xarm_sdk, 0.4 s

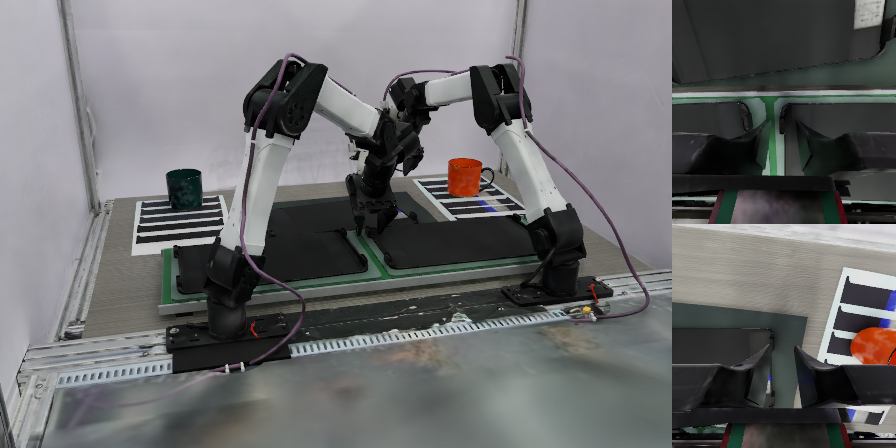R 560 -179 85, 62 8 -78, 11 -99 -1, 38. L 280 -20 55, 55 0 -83, -2 -100 -2, 38. Camera -914 343 565, 90 -22 -38, -24 -97 0
right.set_servo_cartesian([559.7, -178.8, 85.0, -179.4, -38.6, 6.0])
right.set_gripper_position(364)
left.set_servo_cartesian([279.8, -19.7, 54.8, -179.0, -33.6, -1.7])
left.set_gripper_position(368)

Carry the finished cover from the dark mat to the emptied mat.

right.set_servo_cartesian([559.5, -178.8, 84.9, -179.4, -38.6, 6.0])
left.set_servo_cartesian([280.0, -19.6, 54.8, -179.0, -33.6, -1.7])
left.set_gripper_position(0)
